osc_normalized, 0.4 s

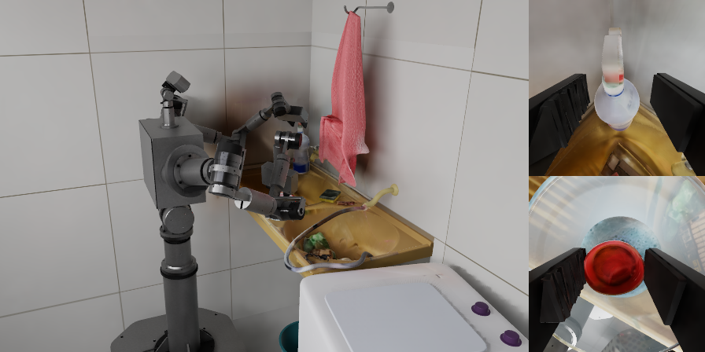R 354 -33 55, 11 18 -98, 51 -86 -10, 50. L 630 382 262, 62 53 -58, 65 -76 0, 56. Camera -333 -1597 795, 35 87 -34, 93 -37 0

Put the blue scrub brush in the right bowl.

[0.000, 0.000, 0.000, 0.000, 0.000, 0.000, -0.80, 0.000, 0.000, 0.000, 0.000, 0.000, 0.000, -0.56]
